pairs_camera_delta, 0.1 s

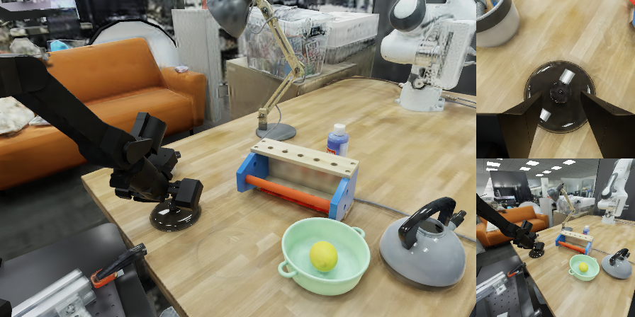R -155 98 696, 20 46 87, 95 12 -28, 47. Camera 471, -5 -87 -49

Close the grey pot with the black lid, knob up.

position x=+0 y=+5 z=+7 rotation rx=-0.1 ry=+0.1 rz=+0.1 grip=+1
